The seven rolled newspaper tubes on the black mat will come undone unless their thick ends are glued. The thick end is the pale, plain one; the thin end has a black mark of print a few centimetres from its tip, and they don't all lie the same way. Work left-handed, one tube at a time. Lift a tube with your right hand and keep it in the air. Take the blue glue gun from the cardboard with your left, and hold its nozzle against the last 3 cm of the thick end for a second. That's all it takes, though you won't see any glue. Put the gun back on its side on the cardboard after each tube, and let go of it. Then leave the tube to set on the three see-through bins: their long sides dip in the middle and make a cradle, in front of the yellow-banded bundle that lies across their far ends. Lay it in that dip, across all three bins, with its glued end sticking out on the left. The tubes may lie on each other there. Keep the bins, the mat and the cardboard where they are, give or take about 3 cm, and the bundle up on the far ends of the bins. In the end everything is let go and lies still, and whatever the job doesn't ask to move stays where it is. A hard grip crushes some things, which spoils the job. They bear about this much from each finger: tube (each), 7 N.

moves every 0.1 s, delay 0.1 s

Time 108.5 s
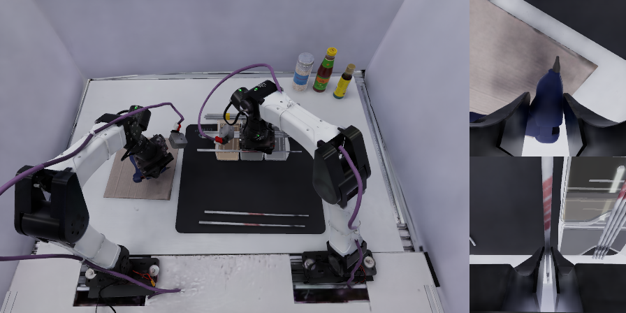C562 R525689357500600500501500600006 L440697345525597509552494415037

R503499499 L550453491496450506490
R503499499 L550455491496449506490
R502499500 L551460493495448506490
R502499500 L551462493495448506490
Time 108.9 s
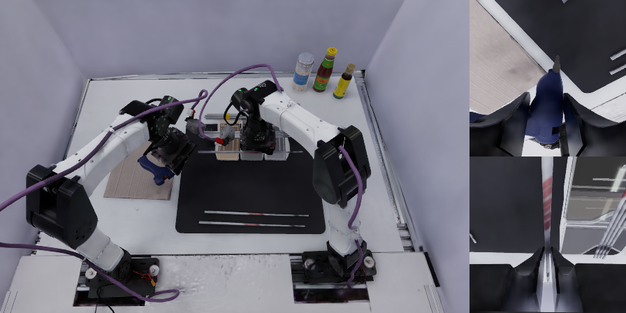C562 R525689356501600499500501600006 L457685341513599510581495442037

L539473505496453506490
L526484515497458505490
L509494519498470504490
L499497520500479503490
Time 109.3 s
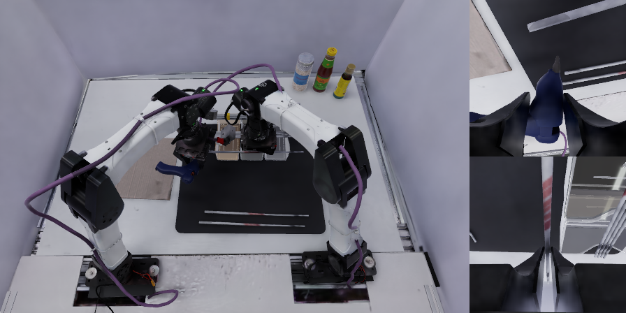C562 R526689356501600499500501600006 L472680343503600507597498477037

L496494517502488501490
L496490516504493499490
L498488513505496498490
L499488511505498498490
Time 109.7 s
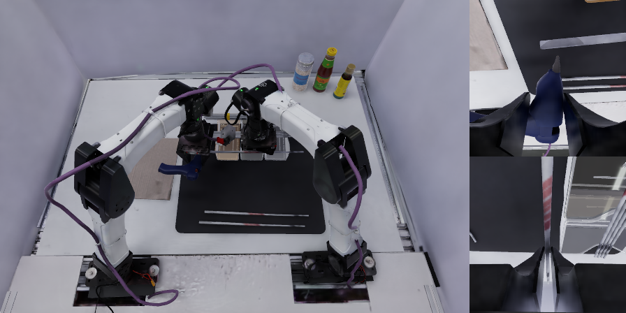C562 R526689356501600499500501600006 L471683345499600504599501489037

L499488510505498498490
L499488509505499498490
L500487509505499498490
L499488509505499498490
L499489509505499498490
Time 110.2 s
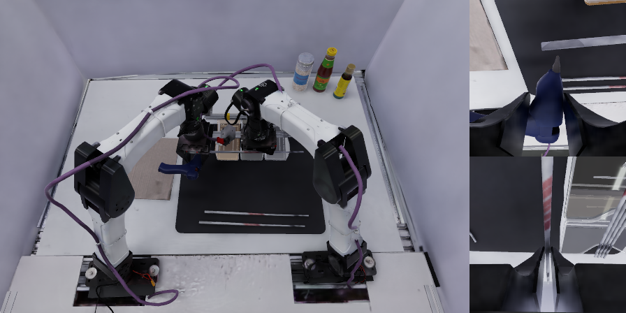C562 R526689356501600499500501600006 L472682346499600504600501490037

L499492506504499499490
L500494503
L501494502
L501495501
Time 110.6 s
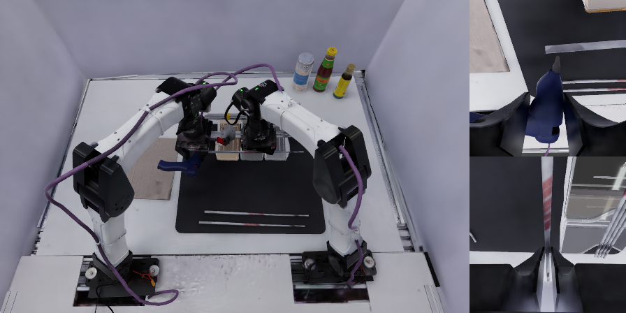C562 R526689356501600499500501600006 L471681348499600507600501491037

L502495500
L502495500
L501496500
L501497499
hold
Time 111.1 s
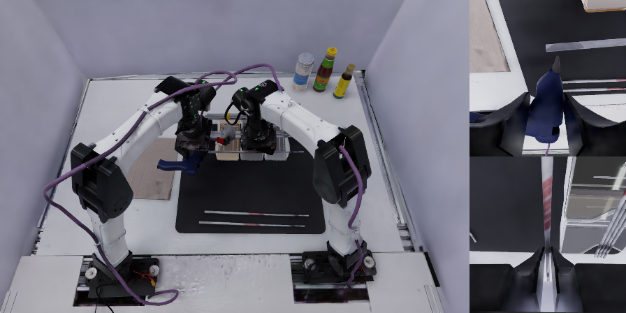C562 R526689356501600499500501600006 L471680348500600508600501492037

hold
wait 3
L501507500
L502512499498500501490
L502516499
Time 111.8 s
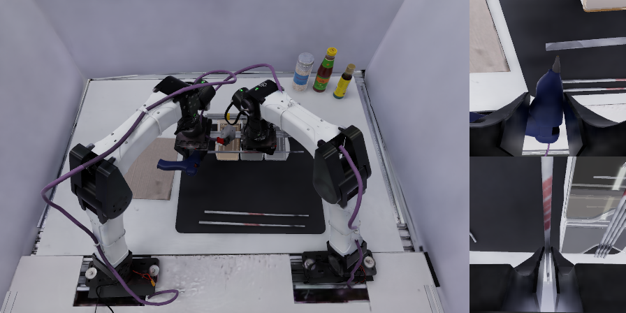C562 R526689356501600499500501600006 L471679348500600508600500492037

L502518497
L501519498497500502490
L501517498
L501514499
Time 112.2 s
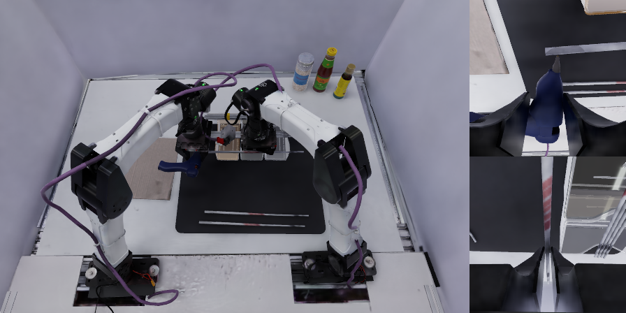C562 R526688356501600499500501600006 L471682348500600508600500492037

L500514498
L500514498
L500514497497500502490
L500514497497500502490
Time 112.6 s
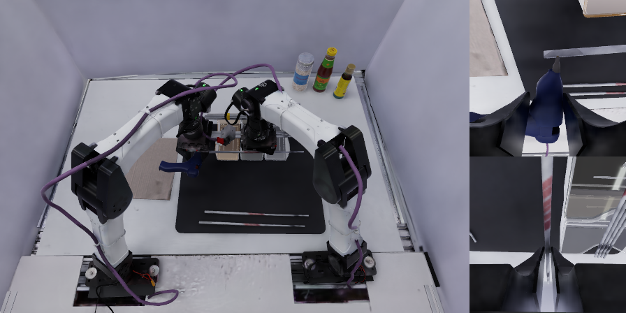C562 R526688356501600499500501600006 L471682348500600509600500492037

L500513497497500502490
L499513498497500502490
L499513498497501502490
L499514497497501502490
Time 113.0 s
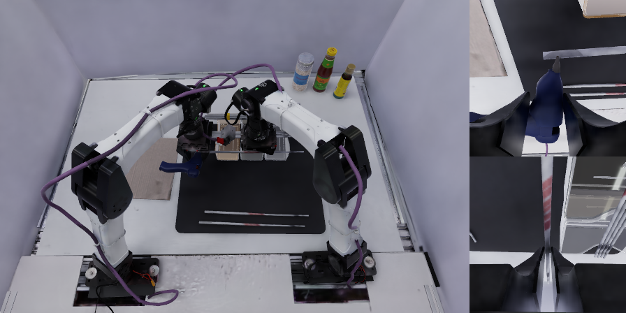C562 R526688356501600499500501600006 L472683348500600509600500492037

L499514497497501502490
L499514497497501502490
L499512498497501502490
L499512497497501502490
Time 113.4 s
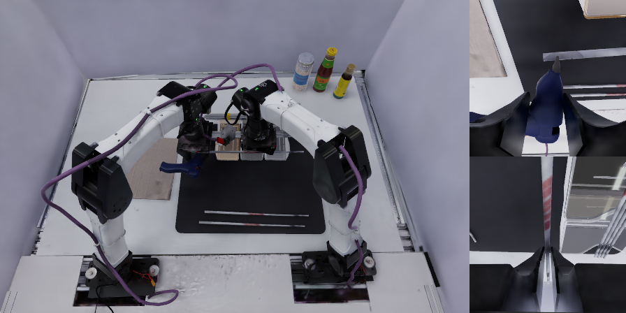C562 R526688356501600499500501600006 L472684348500600509600500492037

L499511497497501502490
L499511497497501502490
L499510498
L500509498
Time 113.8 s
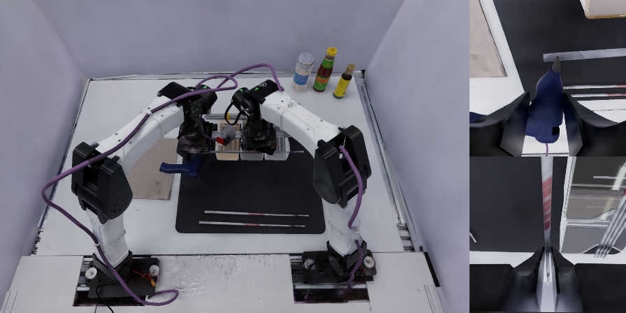C562 R526688356501600499500501600006 L471684348500600508600501492037

L500508499
L500505499
hold
hold
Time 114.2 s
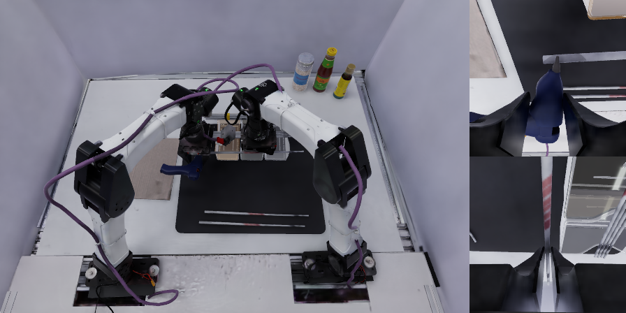C562 R526688356501600499500501600006 L471686347499600506600502492037

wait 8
L500489498503500498490
L500478497505500496490
L496477482506509495490
L493477468508518494490
L474489471509531493490
L459500486510539491490
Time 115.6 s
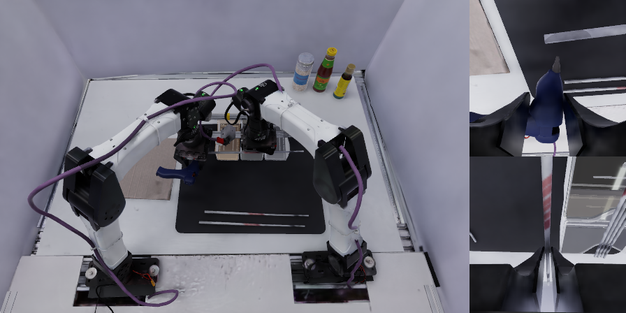C562 R526688356501600499500501600006 L469684341501600508598501482037

R500500506 L448512508510544490490
R500500512501500500500 L443519524511547490490
R500499521502500501500 L445521529512550489490
R501503527 L449520529513554488490
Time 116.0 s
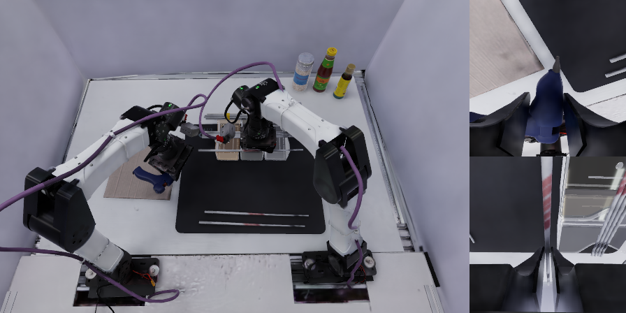C562 R525687358499600501501499600006 L450689338509599509586497449037

R503508530499499500500 L452522528513556487490
R503514530497499499500 L454525527514556487490
R504515528496498498500 L470530522513548488490
R503513527496498498500 L485536516510539490490
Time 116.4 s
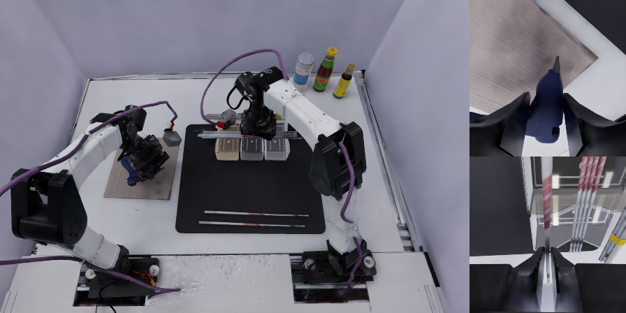C562 R525684368496600506502494600006 L431698344522597508555494417037

R503513527496498498500 L500534512508526492490
R504515526495498497500 L506528511507516493490
R504518521494498497500 L508519511506508493490
R505521515494498496500 L507513510505504494490
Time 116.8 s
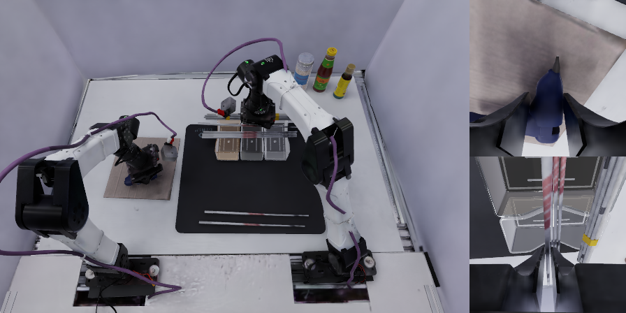C562 R524684379494599509502492600006 L428709345527596504532496405037

R506524505493498496500 L506509508504502494490
R505524499493498496500 L506507505503500494490
R504521498494498497500 L506505504502500494490
R503519498495499497500 L506503503501499494490
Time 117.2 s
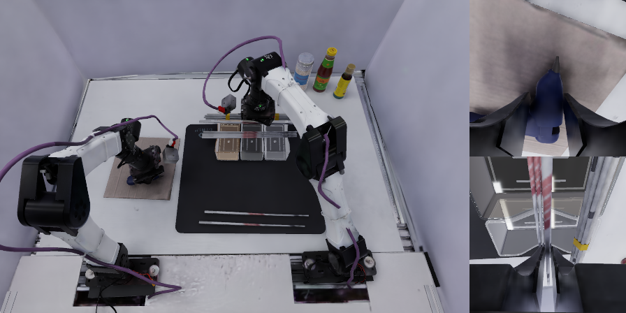C562 R525686382495600507502493600006 L428712346528596507529498404037

R503519498495499497500 L505502502501499494490
R504519498495499497500 L505501502501499494490
R504519497495499497500 L505500501501499494490
R504519497495499497500 L505500501500499495490
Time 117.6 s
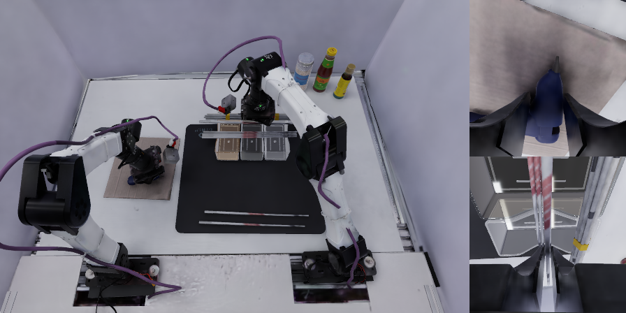C562 R525686382495600507501493600006 L428713347528596507529499404037

R504524497494499497500 L504500501500499495518
R503525499495500497500 L504500500500500497518
R502524500496500498500 L502500500500500498517
R500520501498500499500
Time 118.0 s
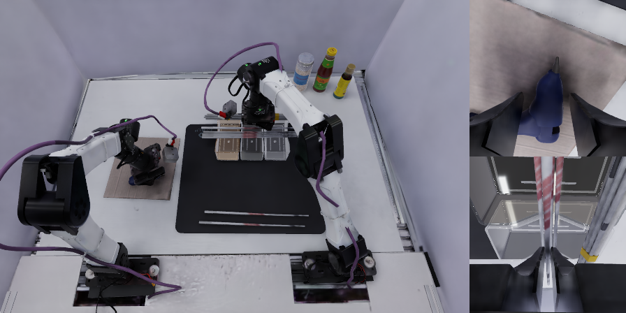C562 R526692380498600501501499600006 L429712347532594508529498404053

R498515503 L498488498
R498514504500500500500 L495476497
R498511504 L494470498
R498510504 L494464500
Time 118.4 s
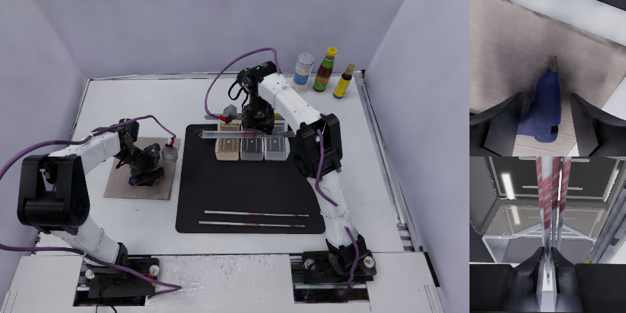C562 R526696380500600499501501600006 L429712347533594507530496405054

R498507503 L495464501
R498504503 L495466499
R499504503 L496475497
R499504502 L498481498
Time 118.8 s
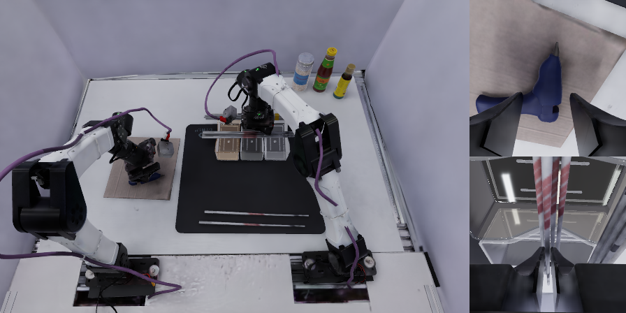C562 R526697380500600499501501600006 L428704347533594507530497405054

R499503502 L499486498
R499501502 L499487500
L499487502
L499487503
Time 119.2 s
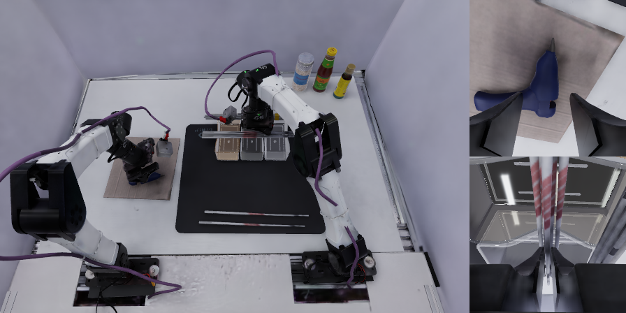C562 R526698381499600499501501600006 L427703346533594506530496405054

L499488503
L499492502
L500497500
hold
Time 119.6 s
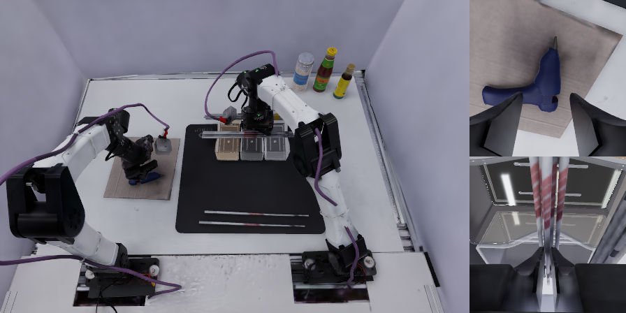C562 R526699381499600499501501600006 L427700347533594508529498404054

hold
hold
hold
R500499500500500500513
R500498500500500500513
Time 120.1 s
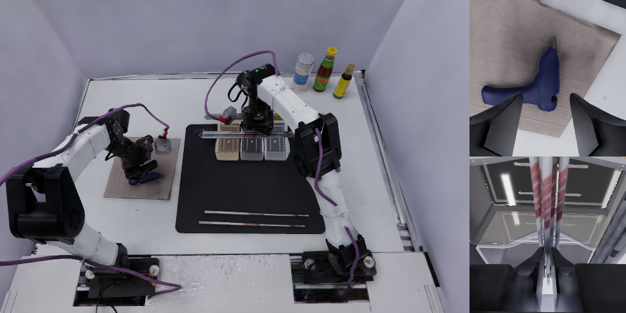C562 R526699381499600499501501600007 L427700347533594508529498404054

R500499500500500500511
hold
R500485494
R500472487
R503469465
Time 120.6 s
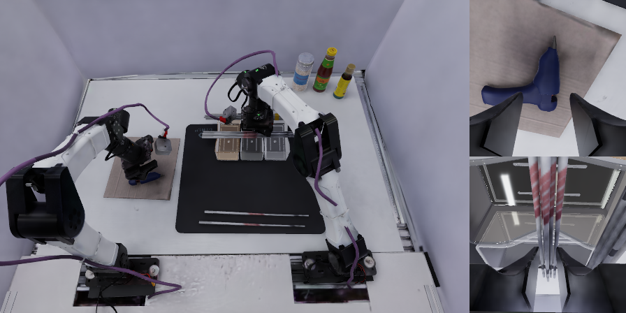C562 R526698381499600499501501600019 L427700347533594508529498404054

R506468444
R508471428501501500500
R502473429505502502500
R497487434506503503500
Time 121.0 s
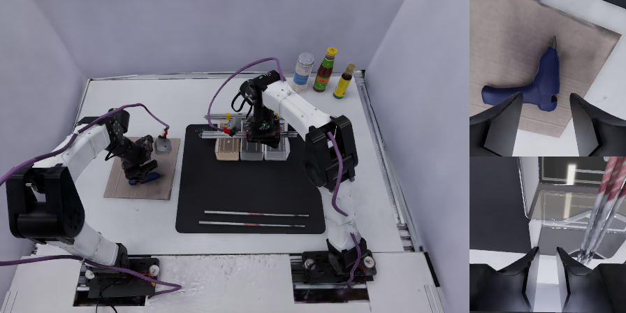C562 R530693364503600493500507600019 L427700347533594508529498404054

R498501435505504502500
R497512436504504502500
R496516436505505502500
R495518437505505502500
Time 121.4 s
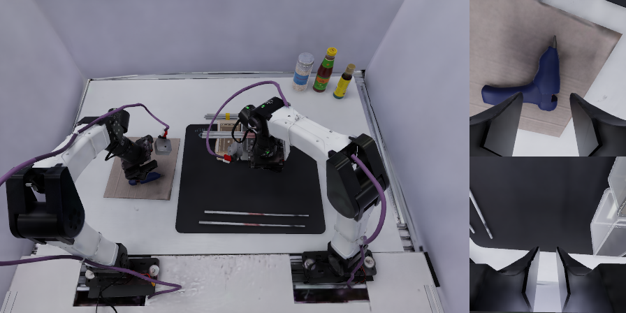C562 R531693342504600494499506600019 L427700347532594508529498404054

R494519438505506503500
R494518446505506503500
R495516453505506503500
R496512465504506503500
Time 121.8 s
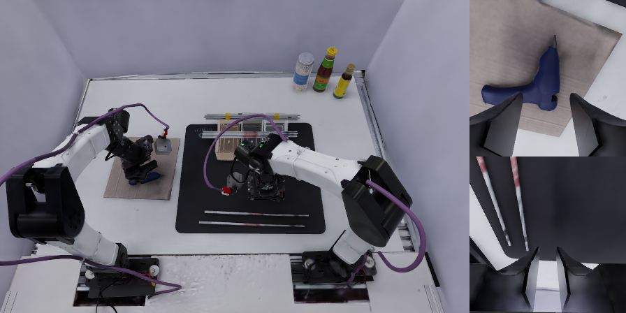C562 R531700322504600495499505600019 L427700347532594508529498404054

R497509474504506503500
R498505485503505503500
R499503491503504502500
R499501495502503502500
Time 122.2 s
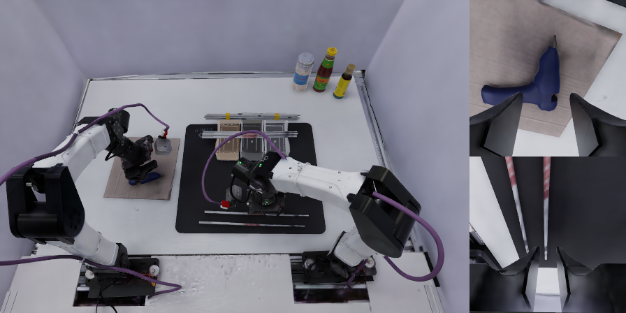C562 R530702315503600497502503600019 L427700347532594508529498404054

R500500496502503501500
R502500495
R502500495
R502500496
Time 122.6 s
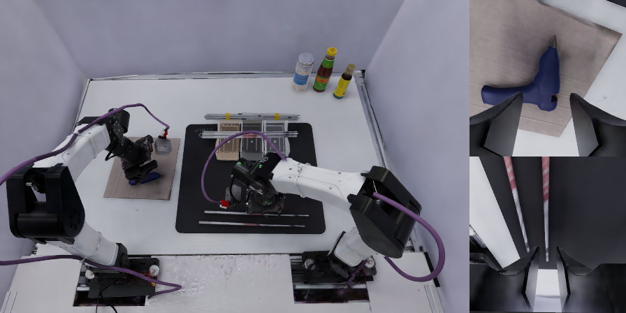C562 R530703314502600498504502600019 L427700347532594508529498404054

R501499499
hold
hold
hold
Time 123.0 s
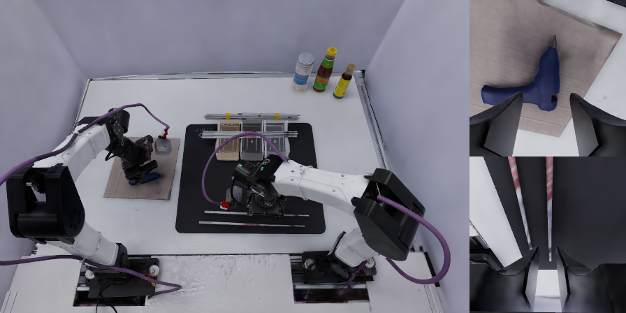C562 R530702314501600499505501600019 L427700347532594508529498404054

R500511501 L504508501
R499521501 L508515503500499500500
R499520501 L508515503
R498522502 L506518501
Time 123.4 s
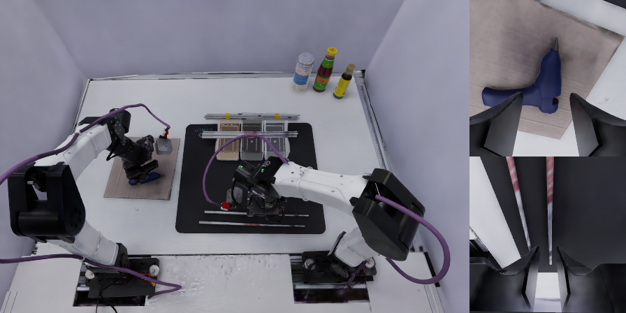C562 R530705313501600499505501600019 L428702347532594508530498405054

R497522503 L504518501
R498523502500499500500 L502518500501498500500
R499520502 L502516500
R498513502 L501514500
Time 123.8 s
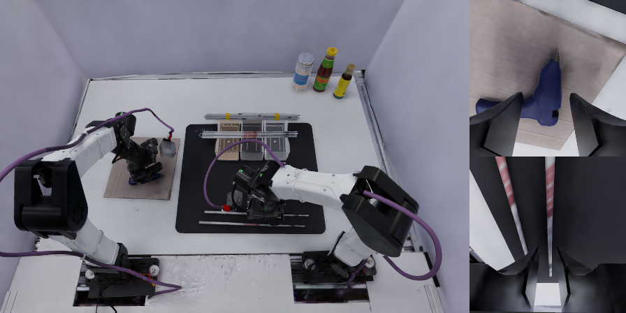C562 R530710313501600499505501600019 L429706347532594508531497405054

R497508503 L500512501
R498506502 L499513500
R500505501 L499513498
R501505500 L499513498
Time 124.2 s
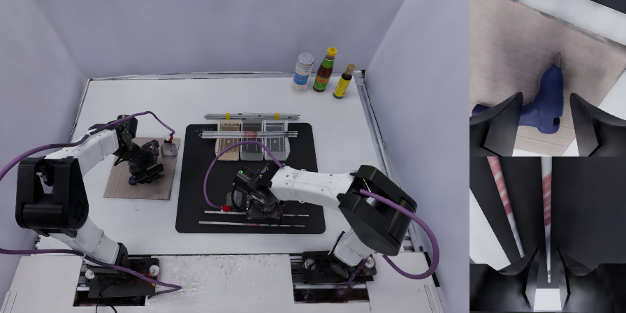C562 R529712314499600500505500600019 L429709348532594508531498405054

R502505500 L499512498
R501504500 L499510498
R501502500 L499507498
L500505498
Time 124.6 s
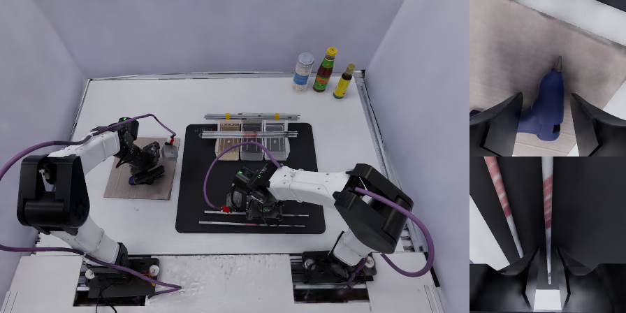C562 R529713314501600499505501600019 L429712348532594509531498405054

L500504498
L500504497
L499504497
L500503497
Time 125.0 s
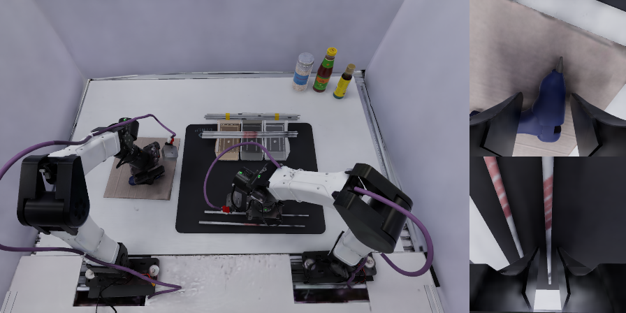C562 R530713314501600499505501600019 L429712348532594509531498405054

L500502499
hold
hold
R500499501500500500488
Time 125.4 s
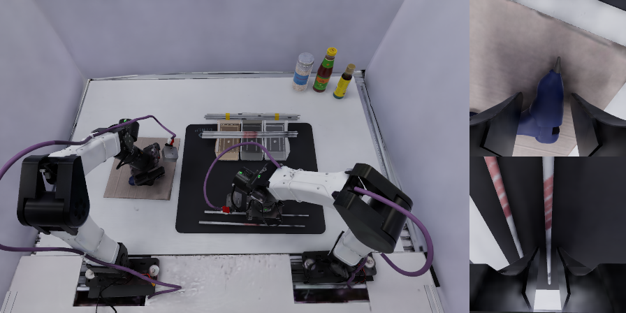C562 R530713314501600499505501600019 L429713347532594509531498405054

R500499500500500500488
R500499500500500500492
hold
hold
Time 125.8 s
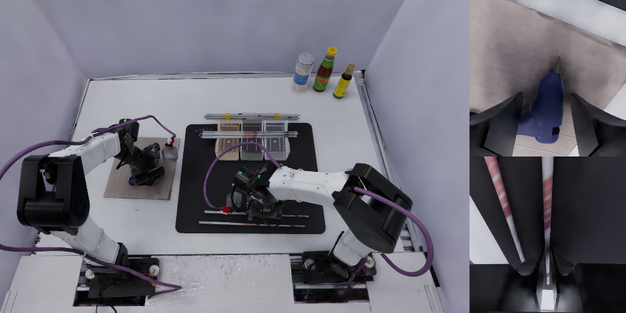C562 R530713314501600499504501600006 L429713347532594509531498405054

hold
R500487501
R500474501
R498460517 L500500499500500500460
R499450532 L500500499500500500460
R502453547 L500500497498500500460
R507461552499498498500 L500500496498500500464
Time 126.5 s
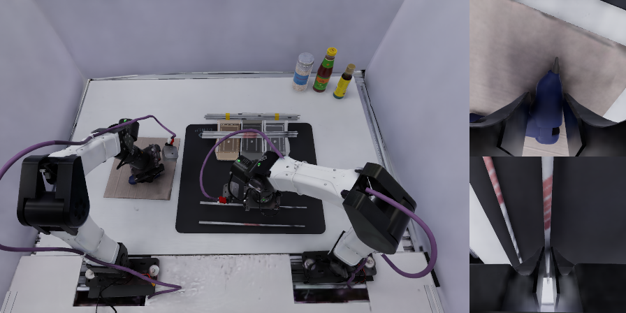C562 R527703321498600501505499600006 L429713348532594510531499405036

R510471552497496495500 L500486496498500500464
R510475551495495494500 L500471497498500500464
R507477554496495495500 L509453496497491501490
R503478555496495496500 L518437498497483502490
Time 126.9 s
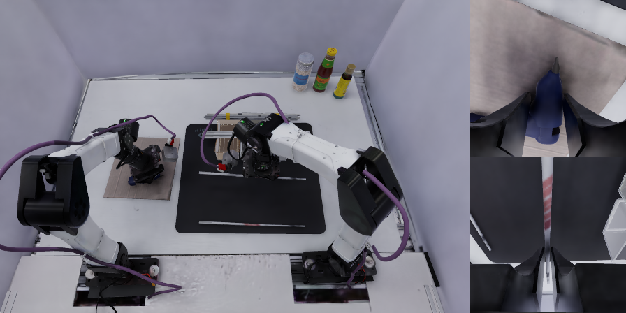C562 R526692340498600502505498600006 L429712347532595507532496405036

R500487545496495496500 L533433498498471504490
R499494534496495496500 L544438493497463505490
R502500514496496496500 L549449487494455506490
R505500503496498497500 L550454485492450506490
